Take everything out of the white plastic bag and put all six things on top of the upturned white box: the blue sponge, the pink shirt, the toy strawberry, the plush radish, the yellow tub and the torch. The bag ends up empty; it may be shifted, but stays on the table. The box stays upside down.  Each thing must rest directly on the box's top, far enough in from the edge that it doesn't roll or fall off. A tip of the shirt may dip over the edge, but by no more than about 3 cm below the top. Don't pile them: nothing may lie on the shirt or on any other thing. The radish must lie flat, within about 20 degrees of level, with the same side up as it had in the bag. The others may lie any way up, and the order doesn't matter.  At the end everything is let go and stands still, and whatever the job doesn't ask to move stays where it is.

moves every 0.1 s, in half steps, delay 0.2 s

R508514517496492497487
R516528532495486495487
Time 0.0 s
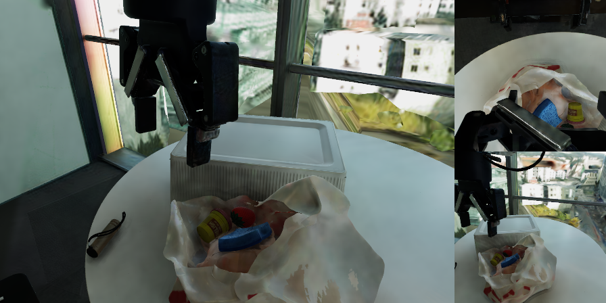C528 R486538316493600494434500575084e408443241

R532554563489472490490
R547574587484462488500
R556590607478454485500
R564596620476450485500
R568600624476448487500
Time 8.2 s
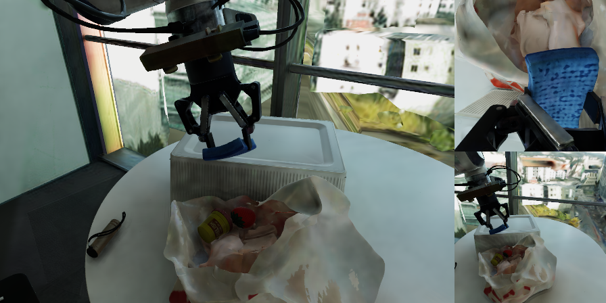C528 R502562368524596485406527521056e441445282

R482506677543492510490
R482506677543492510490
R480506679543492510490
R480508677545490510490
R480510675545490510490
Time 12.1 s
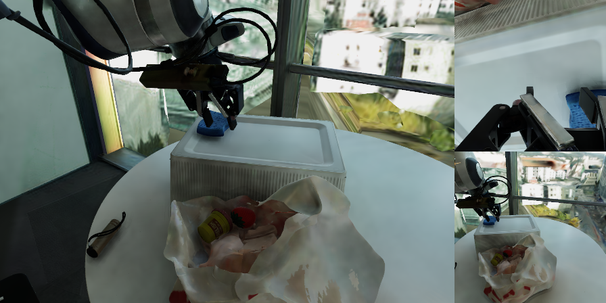C528 R499568395528594521418513555052e444448289

R496538338497550495500
R499548359497548495500
R504558379497546495500
R505560416496538497500
R508558445496530499500
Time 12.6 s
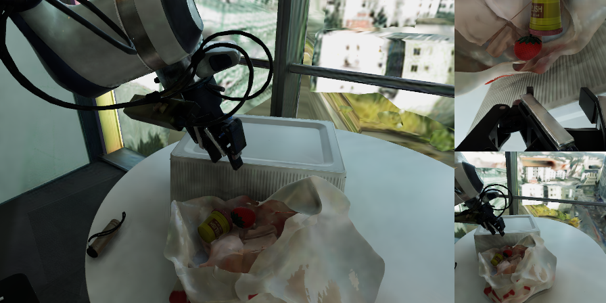C528 R502576370537593507439518577052e441445283

R504542468498518500500
R501528480498510500500
R497514490
R497506495
R497502495
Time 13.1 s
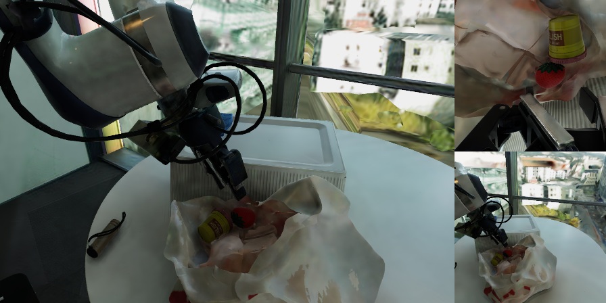C528 R504583363539592502450519584052e443446284

R497502495
R499502496
R499502496
R497502495
R497502495
R497502495
R497502495
R499502496
R499500496
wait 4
R506514501
R512530500
R520554503
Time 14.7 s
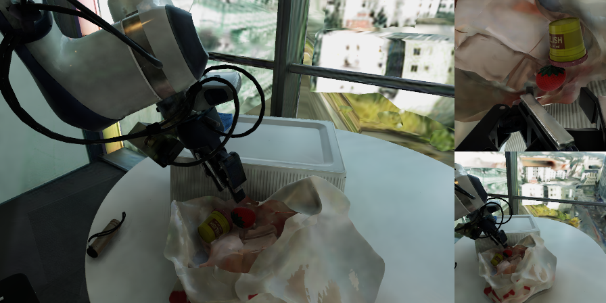C528 R504584363539592501450520584052e444447285

R525572507
R527568512
R526558518
R525544522
R523534521
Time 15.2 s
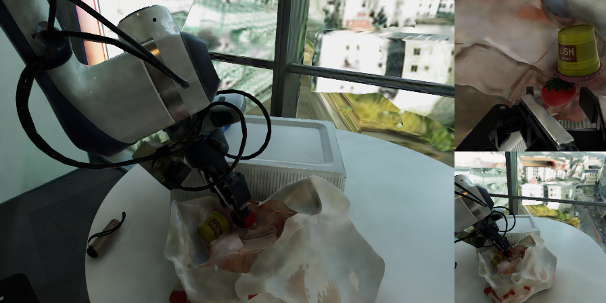C528 R506594360538592500450520584052e447449289

R521528521
R520528519
R516522518
R514516518
R512510518
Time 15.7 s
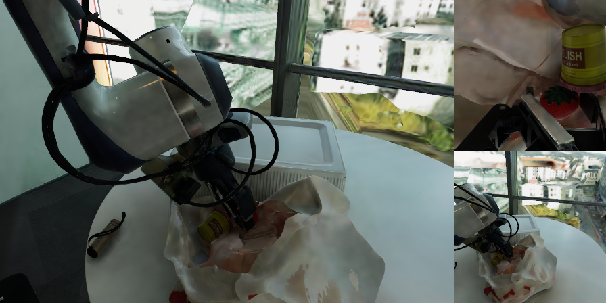C528 R508599361538592500450520584052e450452294

R510506517
R510506517502500500468
R510506515502500500468
R508506513502500500471
R507508509500500500479
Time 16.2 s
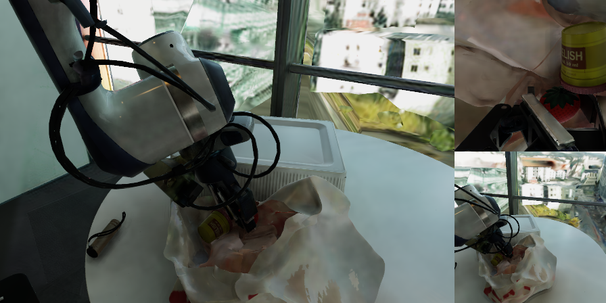C528 R509599362538592501450520584042e451453295

R503506505500500500480
R502504502500500500480
R497488492500500500480
R493470481
R487448474
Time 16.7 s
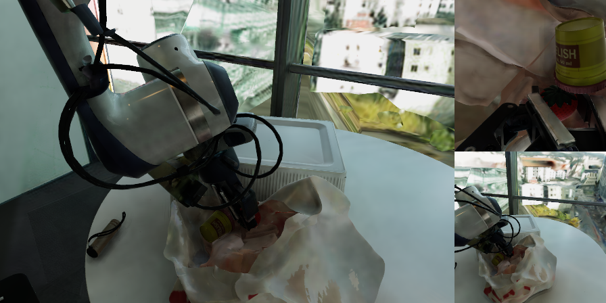C528 R510601363538592501450520584040e451454296

R483428465
R475396460
R469372457
R469356459
R469350459494498501490
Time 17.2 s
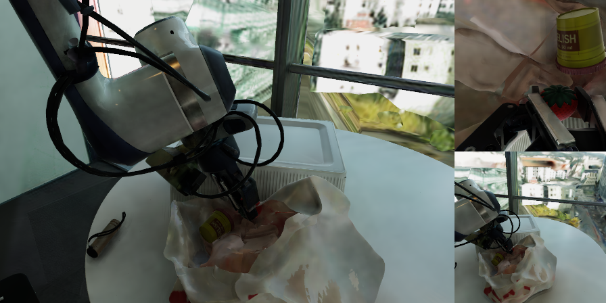C528 R510591363539592503451518585040e448450290

R471372458494498501490
R473398458494498503490
R475440460494498503490
R479470463494498503490
R480490467494498503490
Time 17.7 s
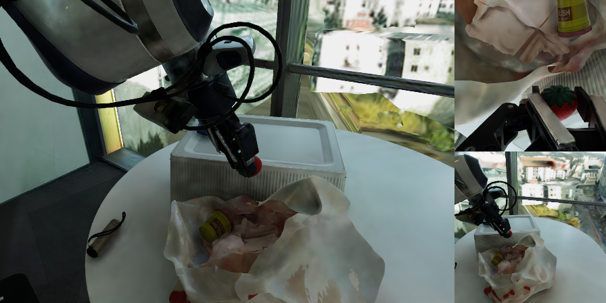C528 R508568363540592503451518586040e438443276

R480498469493498505490
R482498471493498505490
R483496474494498503490
R487494476
R490492483
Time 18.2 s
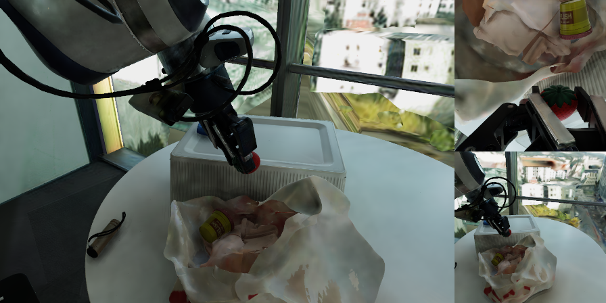C528 R507568360539592502451519585040e437442274

R495494489
R499496496
hold
hold
R502504502
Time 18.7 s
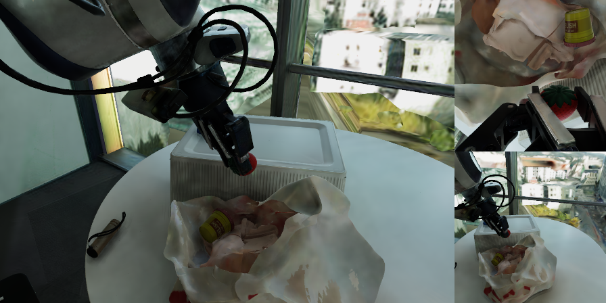C528 R506567358538592501450520584040e435441272

R501504504
R501504504
R501504504
R501504504
R501504504
R501504504
R501502504
R501502504
R503500505
R503498505
R503498505
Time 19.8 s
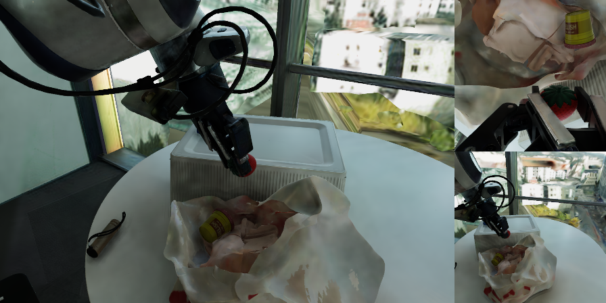C528 R506567358538592501450520584040e435441272

R503498505
R501498504
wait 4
R501496522505506505490
R500492544511512510490
R502484585522522517490
